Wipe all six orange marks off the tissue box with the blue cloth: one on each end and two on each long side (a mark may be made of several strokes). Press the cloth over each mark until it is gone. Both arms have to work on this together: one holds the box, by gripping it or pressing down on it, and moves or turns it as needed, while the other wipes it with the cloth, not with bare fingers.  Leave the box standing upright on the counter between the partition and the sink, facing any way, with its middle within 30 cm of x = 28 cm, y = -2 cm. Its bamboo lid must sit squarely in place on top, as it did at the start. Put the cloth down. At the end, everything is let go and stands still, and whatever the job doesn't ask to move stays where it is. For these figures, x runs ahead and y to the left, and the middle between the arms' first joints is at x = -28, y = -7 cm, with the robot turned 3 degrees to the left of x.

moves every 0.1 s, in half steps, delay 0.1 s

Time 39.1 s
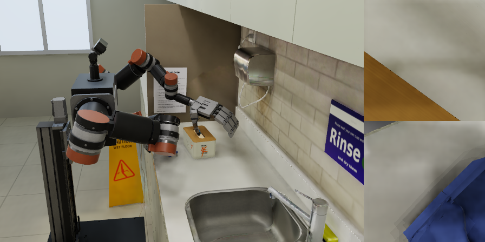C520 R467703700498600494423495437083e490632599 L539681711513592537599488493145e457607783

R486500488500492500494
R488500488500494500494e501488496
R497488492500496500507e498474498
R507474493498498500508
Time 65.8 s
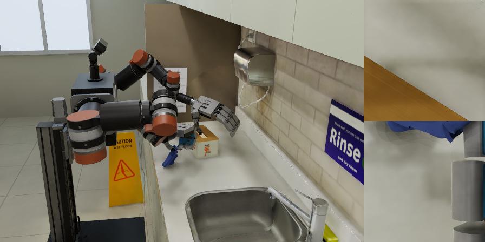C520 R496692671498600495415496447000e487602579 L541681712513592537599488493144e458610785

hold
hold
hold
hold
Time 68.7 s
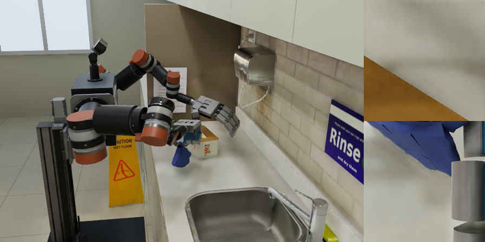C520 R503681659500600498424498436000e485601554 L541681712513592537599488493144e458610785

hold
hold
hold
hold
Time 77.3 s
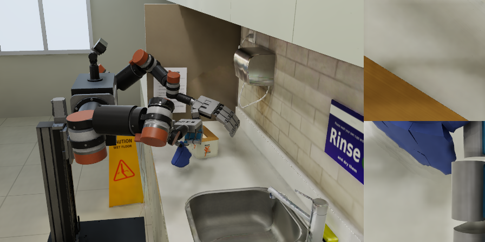C520 R506680658499600498424498435000e485602552 L541681712513592537599488493144e458610785

R529492494e505534464
R531492494
R529498492
R529500492
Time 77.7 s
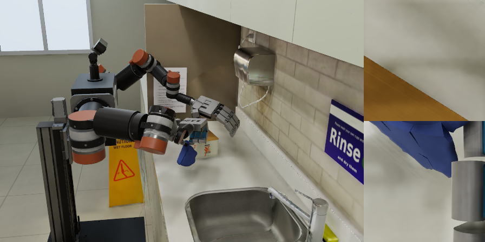C520 R512679657499600498424498435000e486607547 L541681712513592537599488493144e458610785

R527500494e505536479
R525500496e505538477
R519500497
R515502496
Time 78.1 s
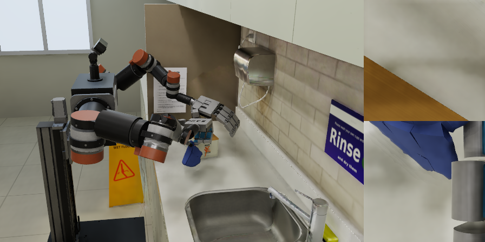C520 R517679656500600498424498435000e487612544 L541681712513592537599488493144e458610785

R508500497
hold
hold
hold
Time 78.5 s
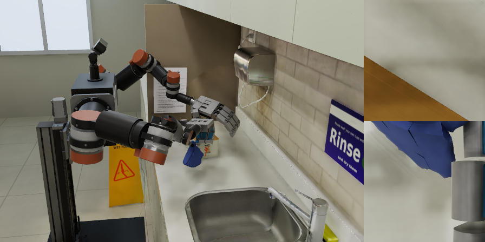C520 R518679655500600498424498435000e487613543 L541681712513592537599488493144e458610785

hold
hold
hold
hold
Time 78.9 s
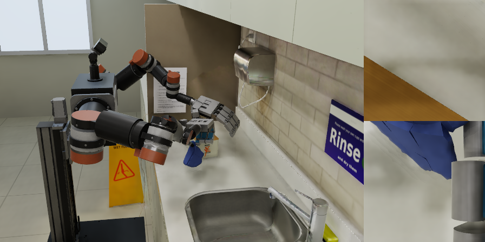C520 R518679655500600498424498435000e487613543 L541681712513592537599488493144e458610785

hold
hold
hold
hold
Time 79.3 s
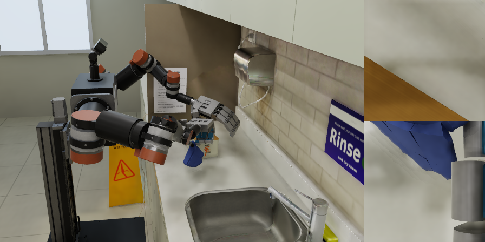C520 R518679655500600498424498435000e487613543 L541681712513592537599488493144e458610785

hold
hold
hold
hold
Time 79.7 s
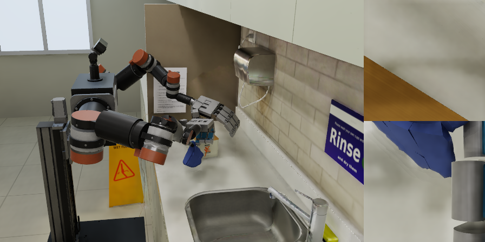C520 R518679655500600498424498435000e487613543 L541681712513592537599488493144e458610785

hold
hold
hold
hold
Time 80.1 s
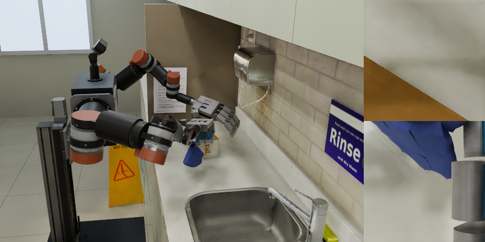C520 R518679655500600498424498435000e487613543 L541681712513592537599488493144e458610785

hold
hold
hold
hold
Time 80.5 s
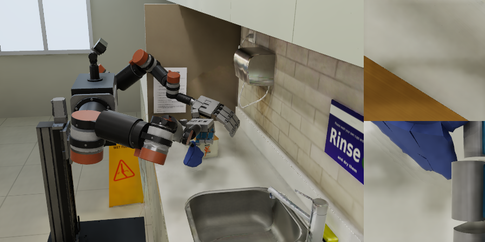C520 R518679655500600498424498435000e487613543 L541681712513592537599488493144e458610785

hold
hold
hold
hold
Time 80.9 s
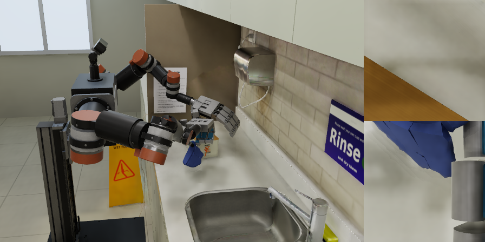C520 R518679655500600498424498435000e487613543 L541681712513592537599488493144e458610785

hold
hold
hold
hold
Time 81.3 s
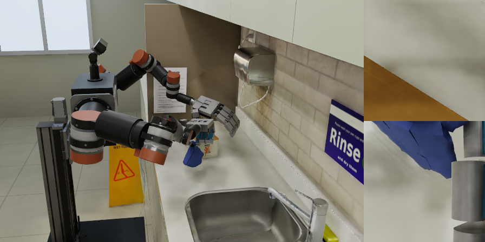C520 R518679655500600498424498435000e487613543 L541681712513592537599488493144e458610785

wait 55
R500508500
R500514500
R500516500
R500516500
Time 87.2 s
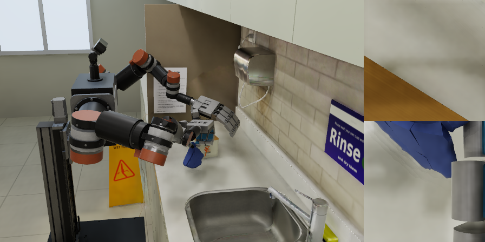C520 R518681655500600498424498436000e487615543 L541681712513592537599488493144e458610785

R496514499
R494510497
R486506496502496500500
R481504493
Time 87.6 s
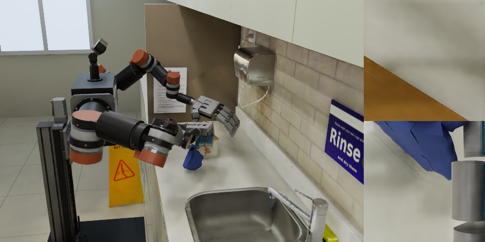C520 R517683655500600499424499434000e487616543 L541681712513592537599488493144e458610785

R477504493500496500500
R473500494500494500500
R473500494500494500500
R474502496
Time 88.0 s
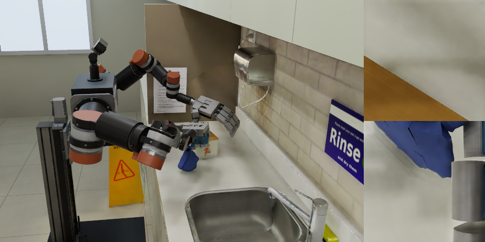C520 R511683654500600499427499432000e487617540 L541681712513592537599488493144e458610785

R486502498
hold
hold
hold
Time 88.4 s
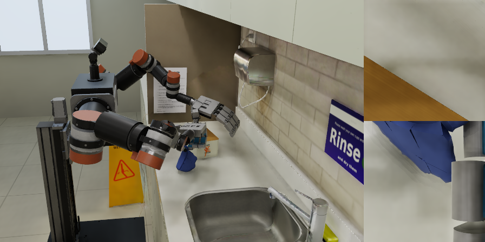C520 R510684653500600499427499431000e486616540 L541681712513592537599488493144e458610785

hold
R498502500
R496506499
R490506499500498500500
R486506500500496500500
R480504499500496500500
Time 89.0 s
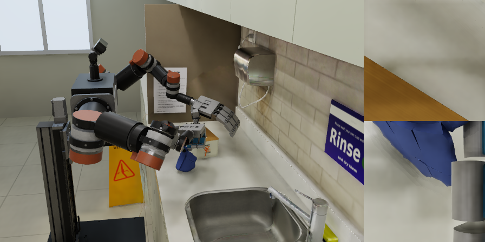C520 R508685653500600499428499431000e486617540 L541681712513592537599488493144e458610785

R472502498500496500500
R472500498500496500500
R474500498500496502500
R486500498
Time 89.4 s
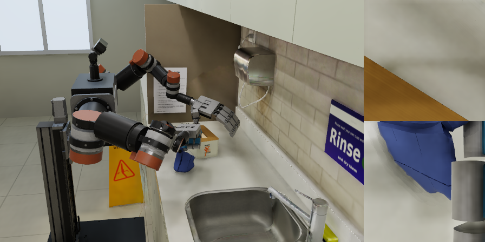C520 R503685653500600499430499428000e486616539 L541681712513592537599488493144e458610785

hold
hold
hold
hold
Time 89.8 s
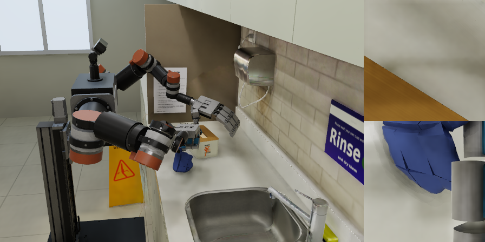C520 R502685653499600499431498428000e486616539 L541681712513592537599488493144e458610785

hold
R506490501
R512478502500504500500
R532482501501512504500
R548490501503516508500
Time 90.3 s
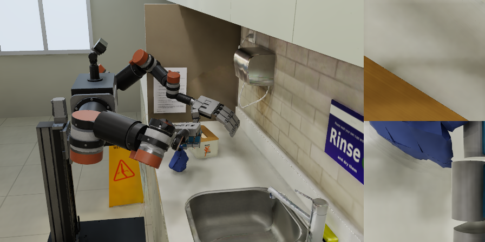C520 R505682653497600499428497431000e486614539 L541681712513592537599488493144e458610785

R554496504503518508500
R554496504503518508500
R552496504503518507500
R554496504503518507500
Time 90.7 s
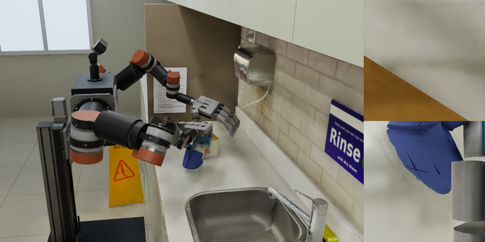C520 R517681653491600502419494442000e486613542 L541681712513592537599488493144e458610785

R552498506503520508500
R551498508505520509500
R545498513505520509500e509504522
R540502518505520509500
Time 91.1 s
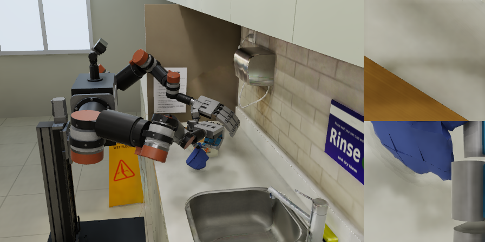C520 R528681655485599507411490455000e488612547 L541681712513592537599488493144e458610785

R530500516505516507500
R523500511501512504500
R511508506502506502500
R502514502
